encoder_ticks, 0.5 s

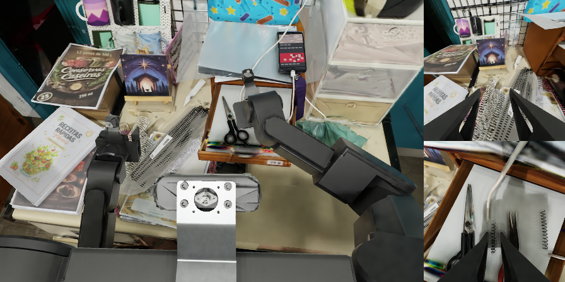R joints -42 21 59 -101 -32 -45 82, 479 -78 183, 48 11 -87, 25 -97 1, 21. L joints -5 -11 3 113 7 -3 -39, 432 253 184, 93 -2 -35, -6 -99 -9, 52. Camera -4 -17 841, 52 5 -85, 3 -100 -4
1572,2289,2715,899,1688,1539,2976,21,1995,1925,2086,3335,2131,2012,1599,52

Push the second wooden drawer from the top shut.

1619,2329,2901,679,1997,1273,3011,22,1765,1659,2230,3337,2091,1891,1828,50
